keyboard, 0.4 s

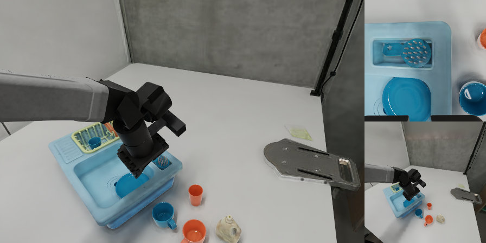R -131 423 372, 6 94 35, 68 22 -70, 0. Camera 565, -2 58 82, 100 4 0

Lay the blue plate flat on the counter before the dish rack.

> r1 w1
